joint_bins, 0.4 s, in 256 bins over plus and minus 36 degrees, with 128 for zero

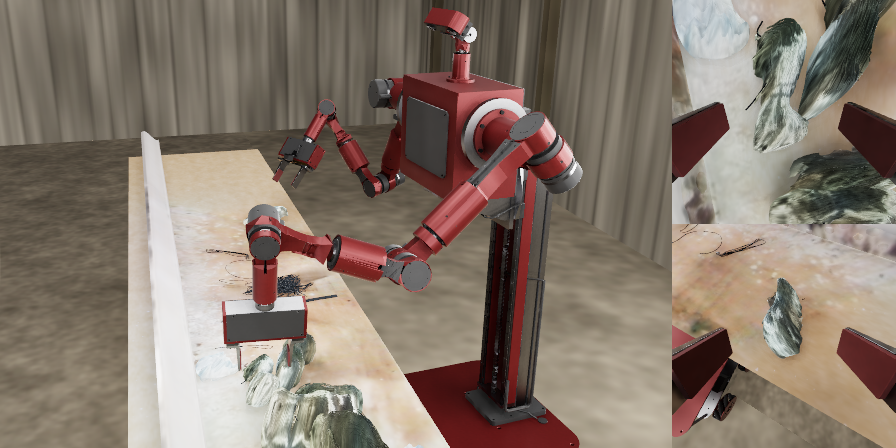R joints 92 -61 -23 -112 62 121 -49, 284 -635 134, 59 24 -77, 37 -93 0, 92. L joints -139 -88 100 -62 -25 109 86, 629 389 82, -3 -26 -97, -99 16 -1, 92. Camera 942 1678 855, -32 -88 -34, -94 34 0

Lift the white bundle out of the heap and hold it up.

128 128 128 128 128 128 128 253 129 129 129 138 128 117 132 254
